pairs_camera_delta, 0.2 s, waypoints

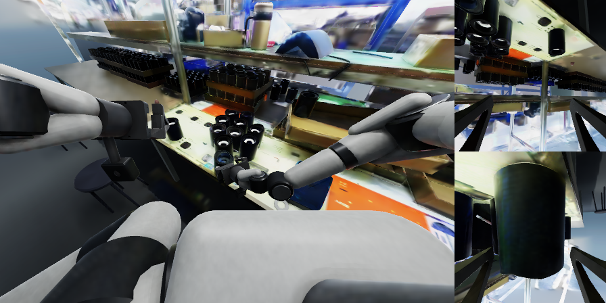R 1 59 553, -38 -23 90, -90 31 -30, 90. L -193 -65 308, -1 -13 99, -100 2 -1, 89. Base. Camera 537, -1 -69 -72

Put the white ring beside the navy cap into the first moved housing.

R: position x=+10 y=+7 z=-21 rotation rx=+0.8 ry=+0.2 rz=+0.9 grip=+1 | base forward=-1 left=+1 turn_left=-0.1
